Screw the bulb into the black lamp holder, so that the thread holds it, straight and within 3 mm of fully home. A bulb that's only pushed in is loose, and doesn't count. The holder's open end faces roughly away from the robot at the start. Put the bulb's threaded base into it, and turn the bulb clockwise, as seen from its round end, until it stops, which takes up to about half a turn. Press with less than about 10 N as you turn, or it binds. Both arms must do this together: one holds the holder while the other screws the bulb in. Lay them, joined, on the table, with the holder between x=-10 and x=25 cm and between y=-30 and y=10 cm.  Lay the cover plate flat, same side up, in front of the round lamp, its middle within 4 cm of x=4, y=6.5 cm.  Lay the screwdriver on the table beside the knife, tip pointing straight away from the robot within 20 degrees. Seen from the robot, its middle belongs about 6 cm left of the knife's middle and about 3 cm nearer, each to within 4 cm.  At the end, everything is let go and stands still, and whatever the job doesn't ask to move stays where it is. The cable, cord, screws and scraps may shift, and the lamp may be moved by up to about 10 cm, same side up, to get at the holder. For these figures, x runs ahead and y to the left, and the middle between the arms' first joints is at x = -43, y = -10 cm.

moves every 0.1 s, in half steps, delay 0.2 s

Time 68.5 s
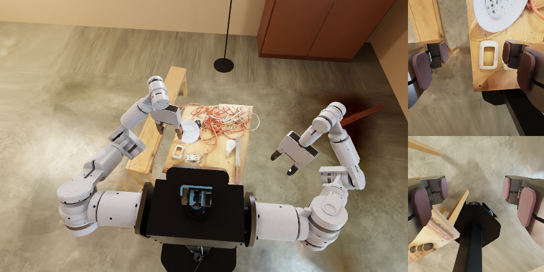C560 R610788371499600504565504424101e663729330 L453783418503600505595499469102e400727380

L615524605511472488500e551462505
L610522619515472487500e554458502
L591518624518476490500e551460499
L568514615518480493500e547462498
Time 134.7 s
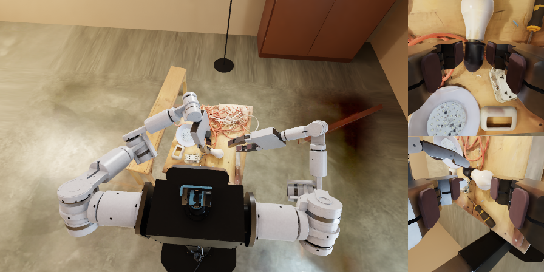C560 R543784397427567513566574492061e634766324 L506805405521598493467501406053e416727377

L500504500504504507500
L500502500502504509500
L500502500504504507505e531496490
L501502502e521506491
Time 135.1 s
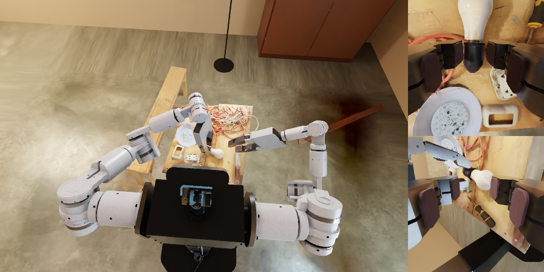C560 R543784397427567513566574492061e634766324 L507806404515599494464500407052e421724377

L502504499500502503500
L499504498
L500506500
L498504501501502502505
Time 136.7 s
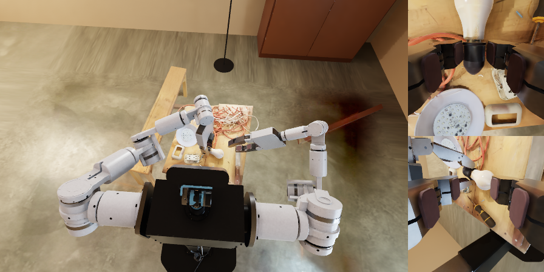C560 R543784397427567513566574492061e634766324 L507809404510599496460500408053e427725374

L497506500
L498506501
L498504501
L498504501501500502505
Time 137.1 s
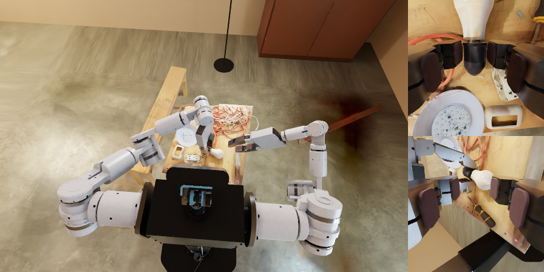C560 R543784397427567513566574492061e634766324 L507810404511599495461500408052e427726374

R500500500500500500505 L498504501
L497504500
hold
L498504501
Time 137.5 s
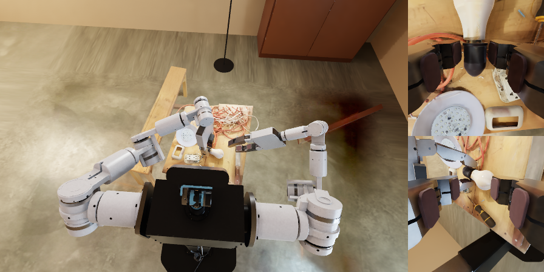C560 R543784397427567513566574492062e634766324 L507811404511599496461500408056e427726374

L498504501
L498504501
L498502501501500502493
L498502501501500502491
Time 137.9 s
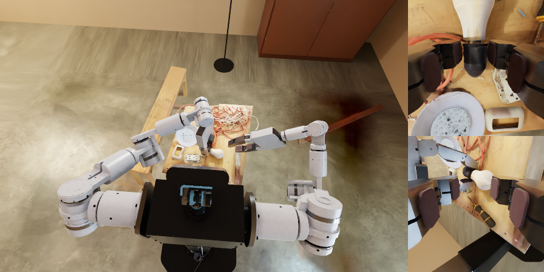C560 R543784397427567513566574492062e634766324 L507812404511599496461500408056e426727374

R500500500500500500505 L498500501500500500496
L497498500498500501492
L496500501500500503509
hold
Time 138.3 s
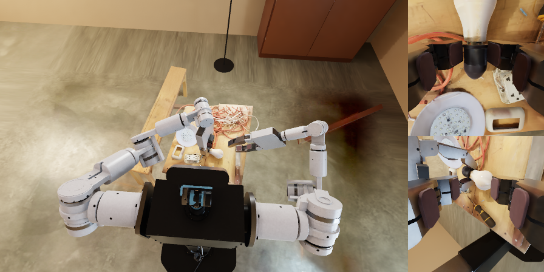C560 R543784397427567513566574492062e634766324 L507812404510599496461500408035e426727374

R500502500500500500505 L500496500500500500508
L500496500
L500496500500500500508
L500494500
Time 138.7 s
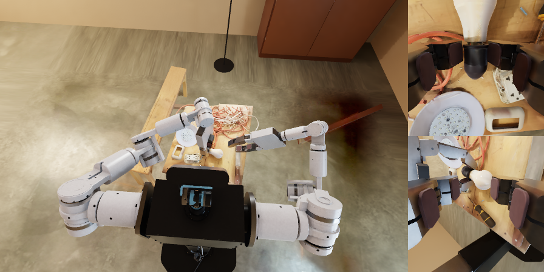C560 R543784397427567513566574492061e634766324 L506812405510599496461500408036e427727374

R500500500500500500505 L498496501500500500505
L500496500
L500496500500500500505
L500494500500500500505
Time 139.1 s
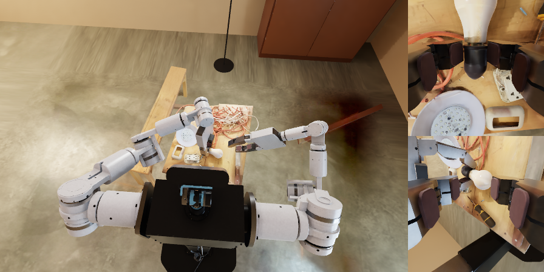C560 R543784397427567513566574492062e634766324 L506812405510599496461500408035e427726374

R500500500500500500505 L500494500500500500505
L500494500500500500505
L500494500
L500496500500500500505
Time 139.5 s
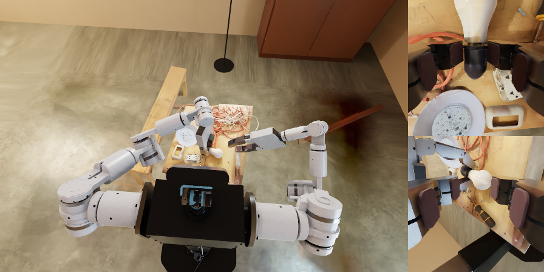C560 R543784397427567513567574492062e634766324 L506811405510599496461500408035e427726374

R500500500500500500505 L498498501500500500505
L498496501
L500494500500500500505
L500494500500500500506
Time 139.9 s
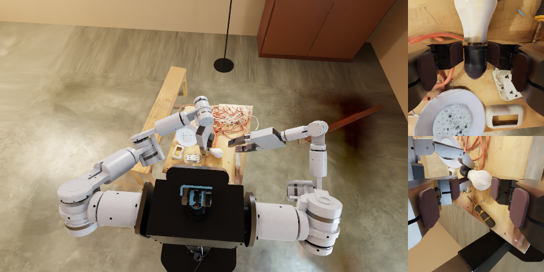C560 R543784397427567513567574492062e634766324 L507810405510599496460501408035e427726374

L500496500500500500505
L500496500
L500494500
L500494500500500503505
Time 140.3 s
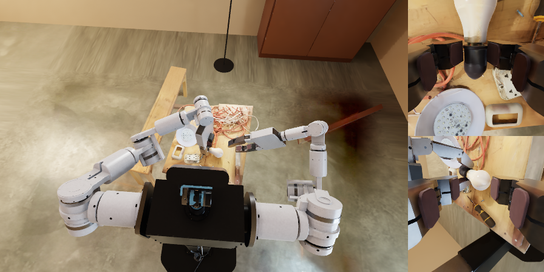C560 R543784397427567513567574492062e634766324 L507809405511599496460501408035e427725374

hold
hold
hold
hold
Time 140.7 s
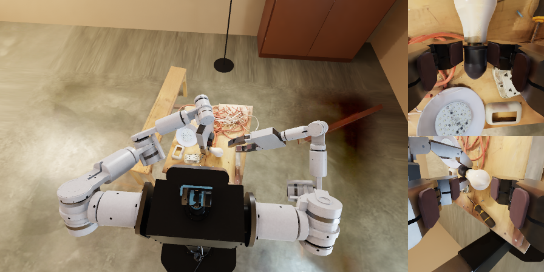C560 R543784397427567513567574492062e634766324 L507808405510599496461500408035e427724374

R500500500500500500505
hold
hold
hold
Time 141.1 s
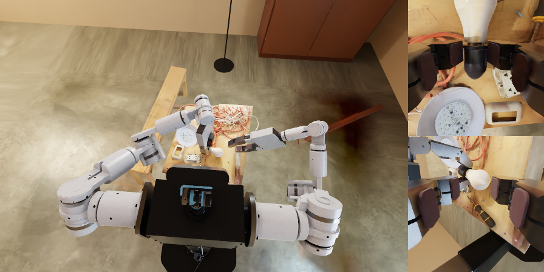C560 R543784397427567513567574492062e634766324 L507808405510599496461500408035e427724374

R500500500500500500505
hold
hold
hold
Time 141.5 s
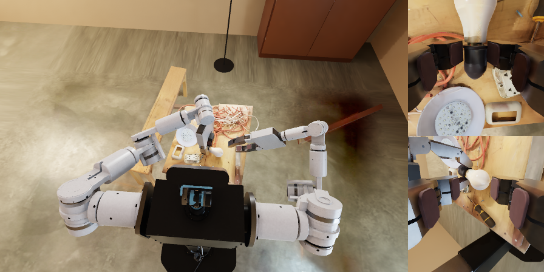C560 R543784397427567513567574492061e634766324 L507808405510599496461500408035e427724374

R500500500500500500505
hold
hold
hold
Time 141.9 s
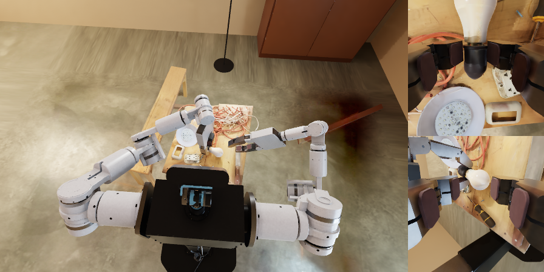C560 R543784397427567513567574492061e634766324 L507808405510599496461500408035e427724374

R500500500500500500505
hold
hold
hold
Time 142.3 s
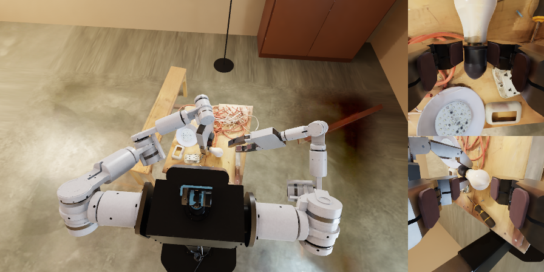C560 R543784397427567513567574492061e634766324 L507808405510599496461500408035e427724374

R500500500500500500505
hold
hold
hold
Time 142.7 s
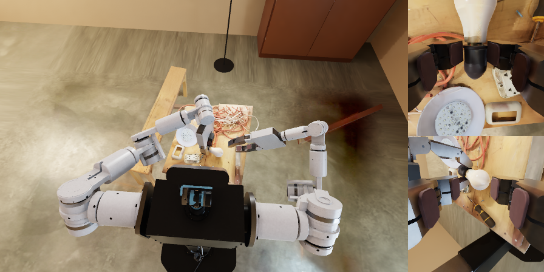C560 R543784397427567513567574492061e634766324 L507808405510599496461500408035e427724374

R500500500500500500505
hold
hold
hold
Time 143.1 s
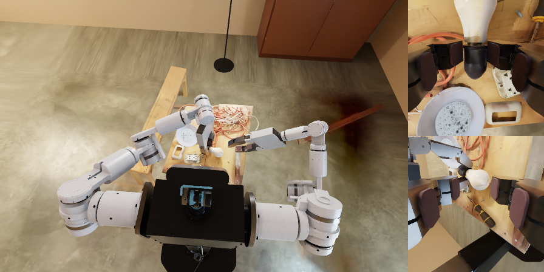C560 R543784397427567513567574492061e634766324 L507808405510599496461500408035e427724374

R500500500500500500505
hold
hold
hold
